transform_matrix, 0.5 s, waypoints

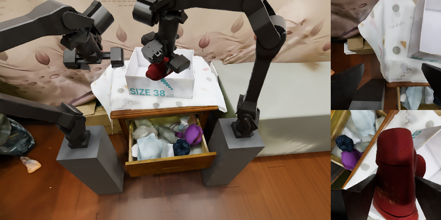R 177 -11 437, 14 11 -98, 77 61 17, 46. L 193 214 435, 48 2 -88, 2 -100 -1, 86. Camera -339 19 810, 64 -5 -77, -7 -100 1
right matrix: -0.623 0.770 0.138 0.177 0.782 0.614 0.107 -0.011 -0.002 0.174 -0.985 0.437; gripper: 0.046
left matrix: 0.875 0.023 0.483 0.193 0.014 -1.000 0.022 0.214 0.483 -0.013 -0.875 0.435; gripper: 0.086

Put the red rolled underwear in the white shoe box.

right matrix: 0.005 0.964 0.266 0.311 0.993 -0.036 0.111 0.023 0.116 0.264 -0.958 0.423; gripper: 0.001
left matrix: 0.972 0.038 0.233 0.087 0.032 -0.999 0.027 0.146 0.234 -0.019 -0.972 0.391
